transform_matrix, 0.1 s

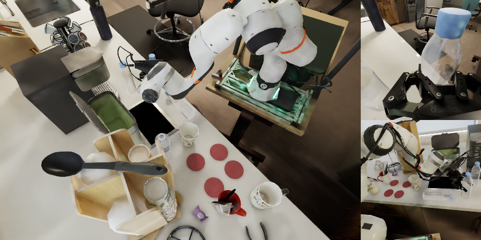R 289 -545 122, -70 -55 -46, -61 79 -2, 60. Camera 878 29 923, -43 -29 -85, -56 83 0
matrix: -0.376 -0.608 -0.699 0.289 -0.262 0.794 -0.549 -0.545 0.889 -0.023 -0.458 0.122; gripper: 0.060

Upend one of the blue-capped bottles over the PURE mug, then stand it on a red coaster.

matrix: -0.369 -0.600 -0.709 0.285 -0.267 0.800 -0.538 -0.541 0.890 -0.009 -0.456 0.160; gripper: 0.021
